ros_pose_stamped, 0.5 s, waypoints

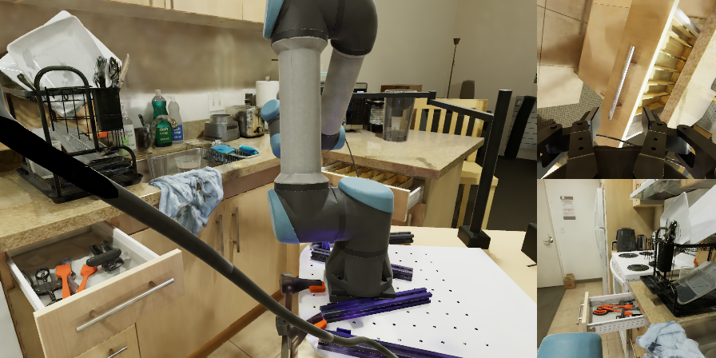R 80 -507 57, -53 -51 -68, -17 -72 67, 46. Camera 150 680 370, 8 -95 -31, -100 -9 0
pose: {position: {x: 0.0797, y: -0.5073, z: 0.0570}, orientation: {x: 0.899, y: -0.179, z: -0.228, w: 0.328}}
gripper: {position: 0.0460}

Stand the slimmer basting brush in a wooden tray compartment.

pose: {position: {x: 0.0886, y: -0.4835, z: 0.0739}, orientation: {x: 0.929, y: -0.139, z: -0.212, w: 0.269}}
gripper: {position: 0.0458}
